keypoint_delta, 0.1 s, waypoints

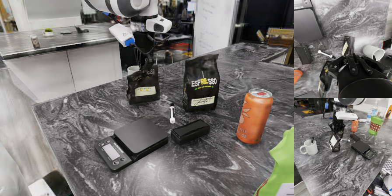R -24 250 676, -6 98 17, -41 -18 89, 8. Camera 388, -2 47 88, 100 3 0

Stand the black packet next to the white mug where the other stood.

R502479501493498503499501489
